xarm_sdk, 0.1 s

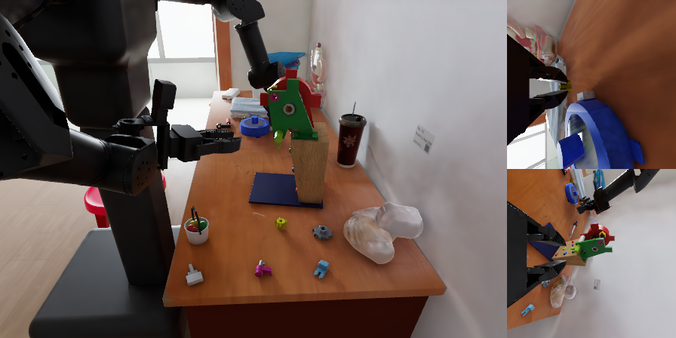R 283 -136 251, 84 50 -21, 52 -86 1, 34. L 457 552 49, 8 69 -72, -99 12 0, 20. Camera 307 -780 552, 3 86 -51, 100 -4 -1
right.set_servo_cartesian([282.5, -136.5, 250.6, 178.2, -77.9, 32.8])
right.set_gripper_position(310)
left.set_servo_cartesian([457.3, 551.6, 49.2, 179.9, 44.3, -96.8])
left.set_gripper_position(177)

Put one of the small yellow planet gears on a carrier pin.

right.set_servo_cartesian([282.6, -136.5, 250.6, 178.1, -77.9, 32.9])
right.set_gripper_position(314)
left.set_servo_cartesian([460.4, 520.9, 88.1, 183.3, 38.2, -97.0])
left.set_gripper_position(121)
